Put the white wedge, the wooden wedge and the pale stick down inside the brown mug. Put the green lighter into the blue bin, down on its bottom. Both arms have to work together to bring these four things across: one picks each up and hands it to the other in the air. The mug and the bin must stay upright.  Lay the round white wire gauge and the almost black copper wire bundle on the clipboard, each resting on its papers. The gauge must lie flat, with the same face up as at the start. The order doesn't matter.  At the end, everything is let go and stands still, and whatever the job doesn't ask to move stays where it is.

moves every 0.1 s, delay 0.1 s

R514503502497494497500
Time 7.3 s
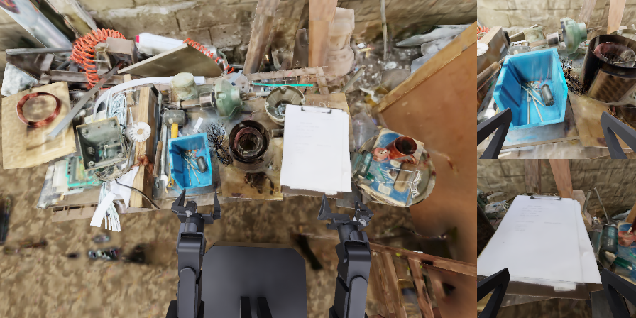C576 R584672267504535594600501495099e591684150 L470674272504537593600500495099e453684156

R530508504493489495500
R540505505495495492500
R540504507495495493491
R531508506492489495491
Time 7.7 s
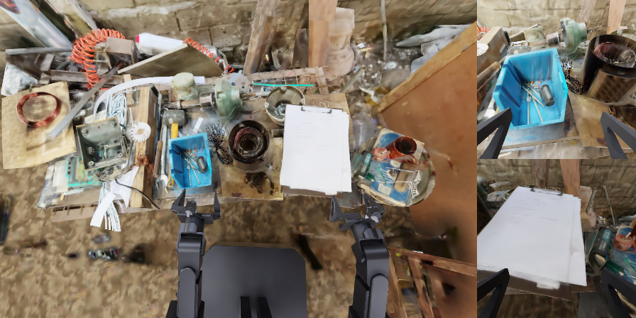C576 R591673268493540591600497509097e605680151 L470674272504537593600500495099e453684156

R536507506494494493500
R542505507495496493495
R534509506493490495495
R536507506494494494500
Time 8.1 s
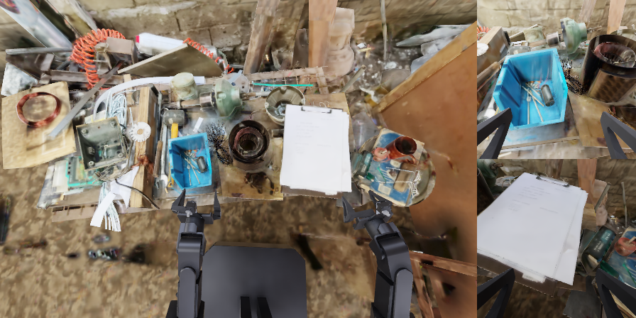C576 R599675269482548586596492525086e618673153 L470674272504537593600500495099e453684156

R541506507494495493494
R535508506492490494494
R537508506493495493500
R539506507494495494495
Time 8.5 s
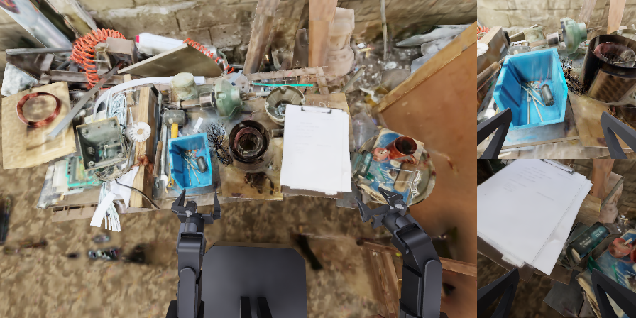C576 R612676271476556579591486538079e632664157 L470674272504537593600500495099e453684156

R533511504492489495495
R536509505493494494500
R542505507493496494495
R535509505492490495495
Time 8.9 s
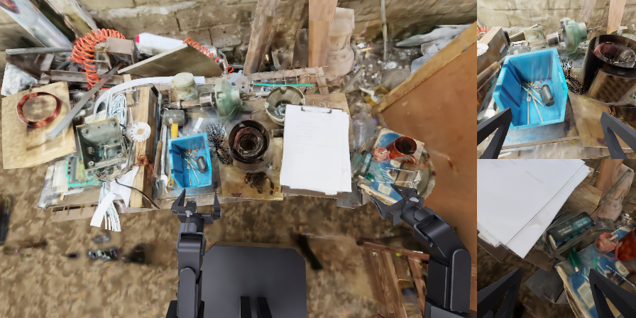C576 R622678272470564570584483552072e642653162 L470674272504537593600500495099e453684156

R534508505493495496500
R542506505493496495495
R537511503492490494495
R537507506493496495500
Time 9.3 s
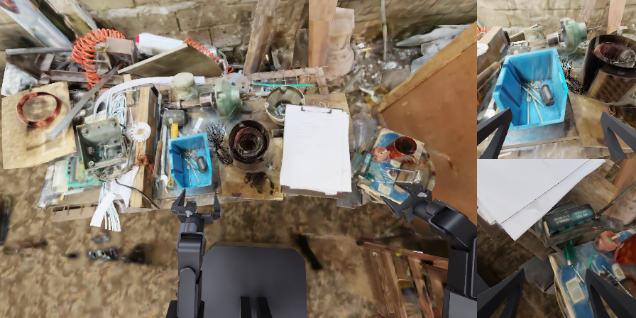C576 R631681273462571559573484567065e648644171 L470674272504537593600500495099e453684156

R538506505493496495495
R535513503491490493495
R530515510493495497493
R520517512495499499500
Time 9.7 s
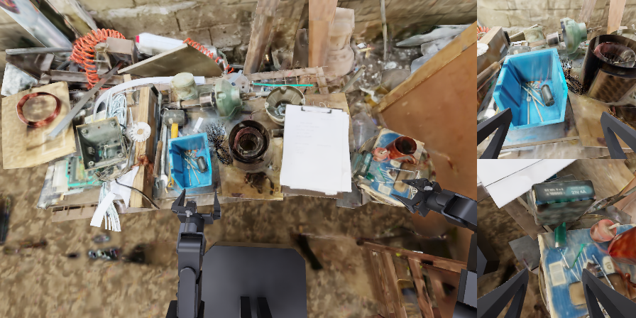C576 R642684276462579547561483578057e649635183 L470674272504537593600500495099e453684156

R503528508495500499495
R489528510497501501500
R483525510
R489520508
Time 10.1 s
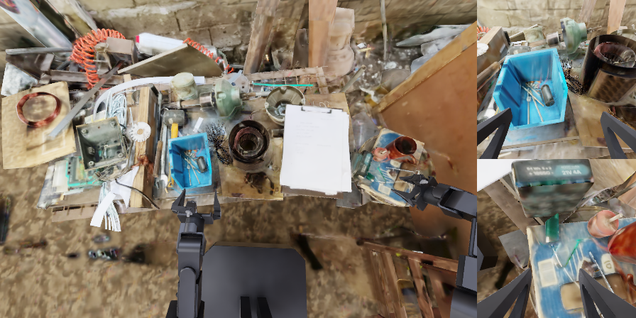C576 R644692280462582543560486579051e647631191 L470674272504537593600500495099e453684156

R494514507
R495512505
R493510505
R493509505
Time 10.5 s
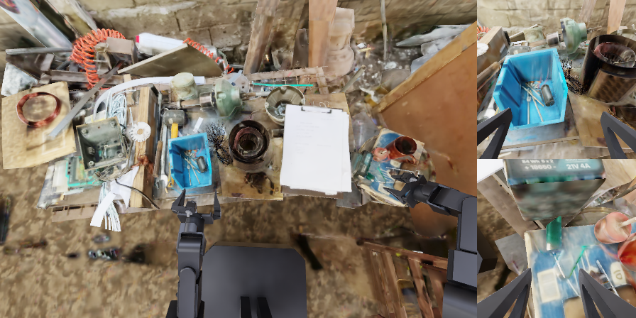C576 R642697282462582543560486579051e645633195 L470674272504537593600500495099e453684156

R495508505
R496508505e498497506
R495508505
R496507503
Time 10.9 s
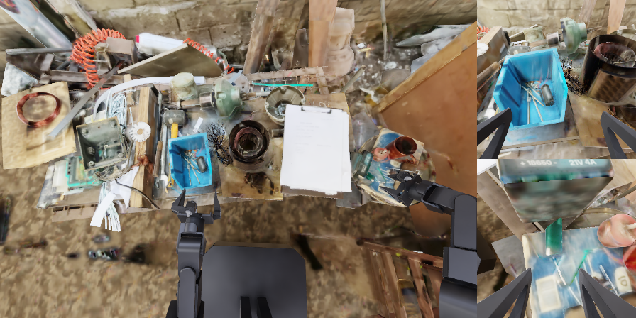C576 R640700283463582543560486579051e644633196 L470674272504537593600500495099e453684156

R497505502
R497503502
R498502502
R498502502
R498502502
R499501501
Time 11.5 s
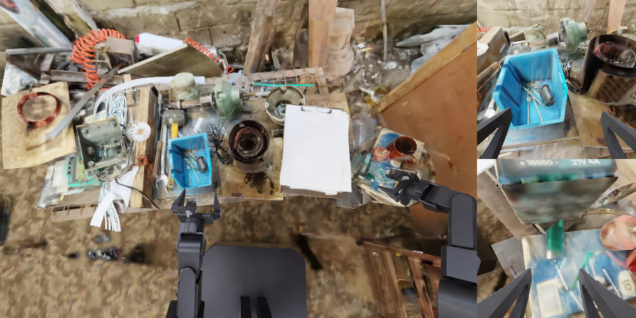C576 R639701283462582543560486579051e644633197 L470674272504537593600500495099e453684156

hold
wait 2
R499502502501501500494
R497505503501501500494
R494507502
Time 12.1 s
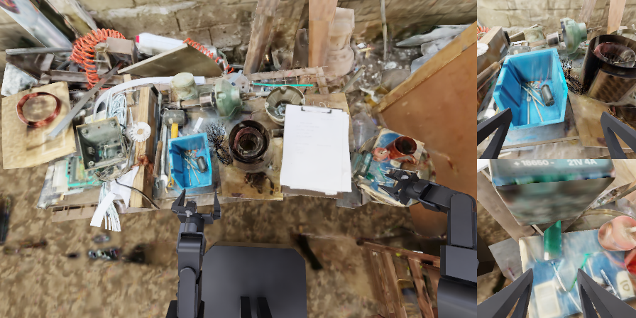C576 R639701285463582544561485578046e643633198 L470674272504537593600500495099e453684156

R494509502
R496508501
R497506502
R497505503
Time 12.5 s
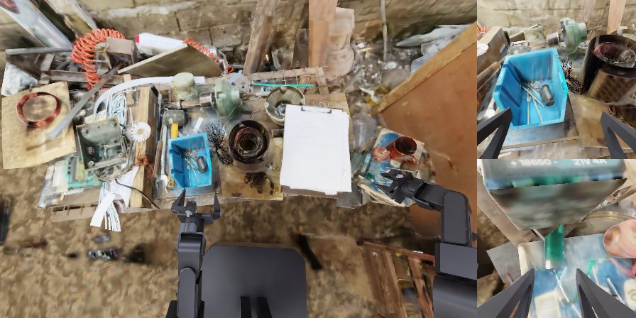C576 R637704286462581544561486578045e642634200 L470674272504537593600500495099e453684156

R496506504500501500500
R496506503
R496506502
R499507501
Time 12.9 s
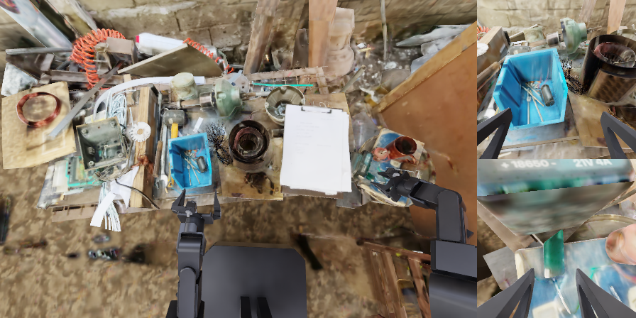C576 R636706287463581545562486577045e640635201 L470674272504537593600500495099e453684156

R500507501
R500505500
R500506499
R500507499
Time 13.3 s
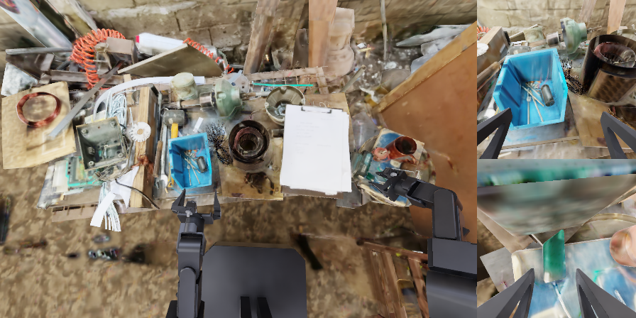C576 R636708288463581545562486577045e639634203 L470674272504537593600500495099e453684156

R500506499
R500506500
R499509499
R500500500500500500500
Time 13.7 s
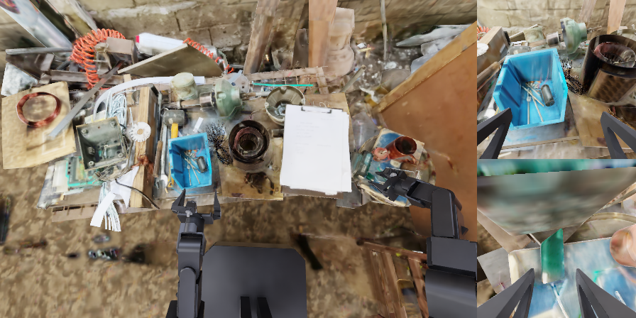C576 R636709288462580546562485577045e639634204 L470674272504537593600500495099e453684156

R500500500
hold
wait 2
R500500499
R500500499500500500460
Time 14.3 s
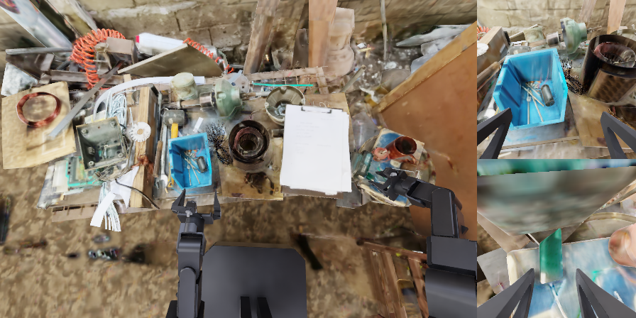C576 R636709288462581546562485577045e638634205 L470674272504537593600500495099e453684156

R500500500500500500460
R500500499500500500472
R500500500500500500478
R500500499500500500478
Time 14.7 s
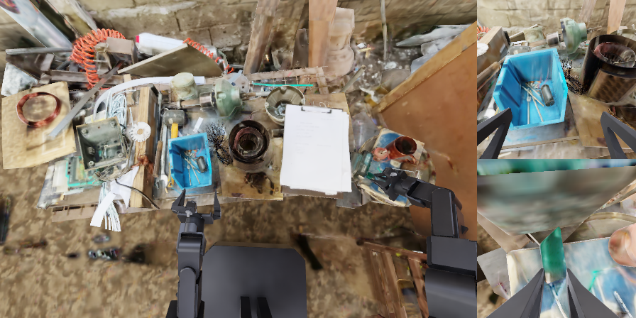C576 R636709288462581546562485577024e639634204 L470674272504537593600500495099e453684156

R500500499500500500478
R507481494
R513459491
R516466493503500500490
R515485496503501499490
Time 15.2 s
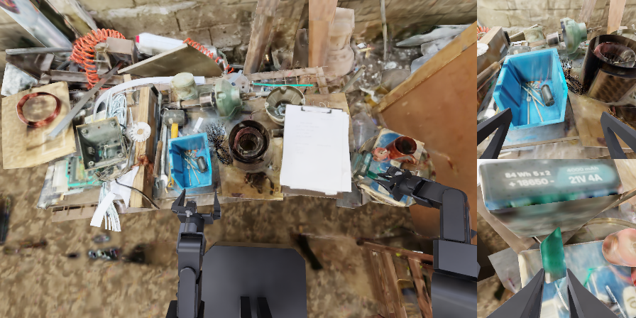C576 R637700287462581545562486578024e641634201 L470674272504537593600500495099e453684156

R503501496
R499503497
R500502497
R500502498
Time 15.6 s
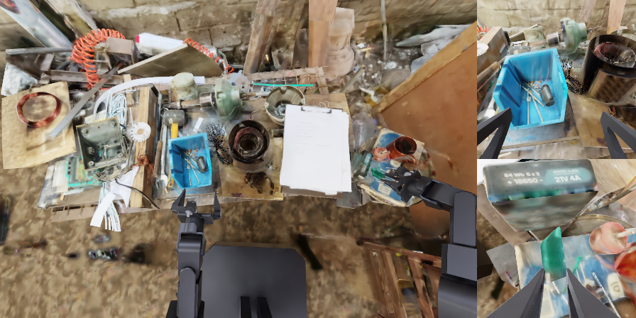C576 R639698287463581546562485577024e643632198 L470674272504537593600500495099e453684156

R500502498
hold
hold
hold
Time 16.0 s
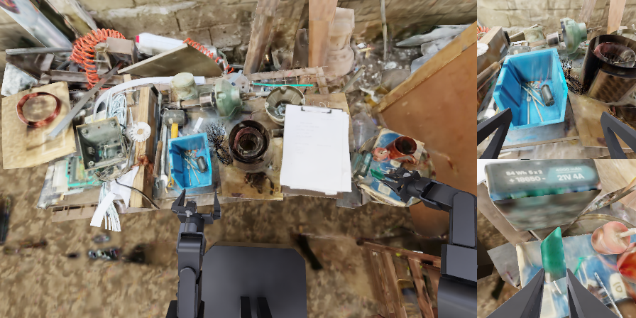C576 R639699286463581546562485577024e643633198 L470674272504537593600500495099e453684156

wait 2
R497486494 L505498500500505500493
R494473487 L510495501499510500493
R496465485 L508494502499511502500
R503473491502499498490 L503492503501506502500
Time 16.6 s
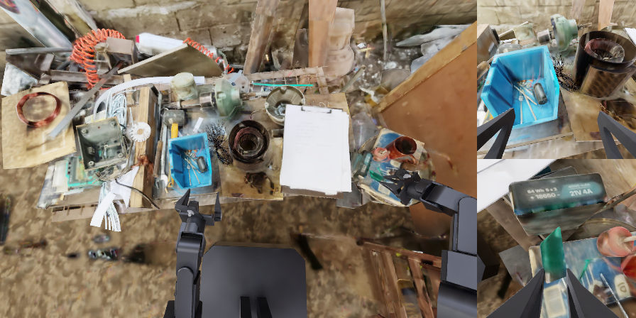C576 R636694283462581544562487577023e644636193 L473674271513539591599499486092e451683156

R495476491503499500490 L507491503501508501492
R485475487 L514491502500512500492
R486477483501499500490 L509490504501511502500
R481478486503499504490 L510490504501511501493
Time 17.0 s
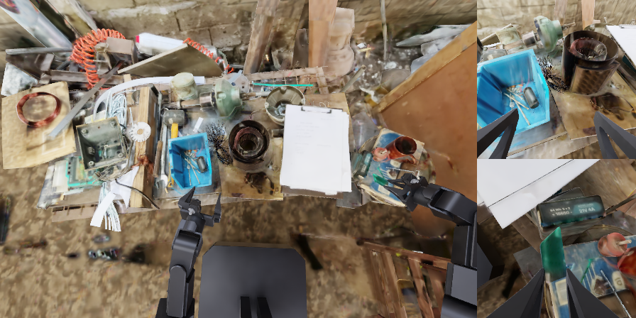C576 R631684278460580545562488577023e647639184 L477672272525539589596499473084e445682159

R476482487504499506490 L512493502500512501493
R471488484503498506490 L511493503500512502500
R483493489501498502490 L505497504499507502500
R483491491502499503490 L506497504499507501493
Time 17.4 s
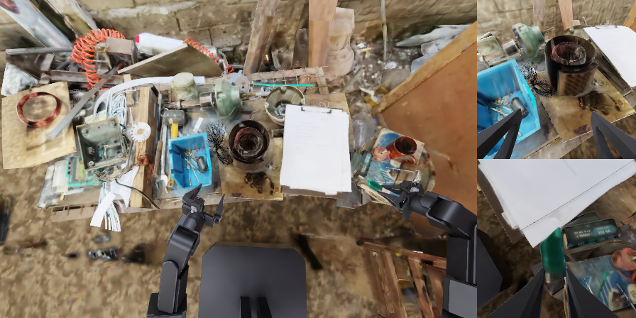C576 R621679273452574547562491578023e647642177 L481668272538539584591500458077e438679164

R477488490502500506490 L511496502499510500493
R469491484502498506490 L510495504500511502500
R479493490502498503490 L506497504500507501500
R476492492502498504490 L506498503499507501492
